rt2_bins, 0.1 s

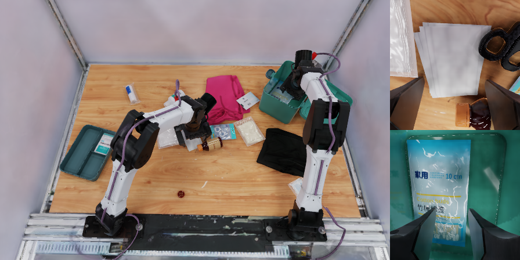R 546 -361 58, 50 -20 -84, -58 -80 -16, 42. L 340 44 15, 23 9 -97, 36 -93 0, 79. Camera -170 18 979, 50 2 -87, 2 -100 -1

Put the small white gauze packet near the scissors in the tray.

0 128 128 128 128 128 128 131 128 128 128 128 128 128 20
